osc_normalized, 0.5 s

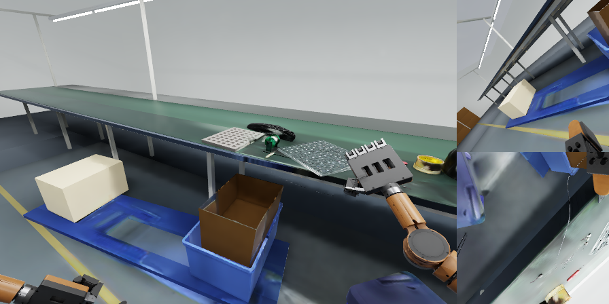R 787 -461 24, 58 -29 -76, -63 42 -65, 35, tips -94 -78 145, -94 -111 148, -70 -129 146, -36 -90 44, -19 -109 34. L 570 502 -292, 88 28 -38, 27 -96 -7, 151, tips -94 46 167, -183 208 115, -159 232 111, -37 90 42, -18 109 35. Base. Camera 82 1 420, 92 1 -40, 1 -100 -1

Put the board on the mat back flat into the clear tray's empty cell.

[-0.005, -0.001, -0.032, 0.032, 0.053, -0.001, 0.54, 0.000, 0.000, 0.000, 0.000, 0.000, 0.000, 0.000, 0.000, 0.000, 0.000, 0.000, 0.000, 0.000, 0.000, 0.000, 0.000, 0.000, 0.000, 0.000, 0.000, 0.000, -1.00, 0.000, 0.000, 0.000, 0.000, 0.000, 0.000, 0.000, 0.000, 0.000, 0.000, 0.000, 0.000, 0.000, 0.000, 0.000, 0.000, 0.000, 0.000]
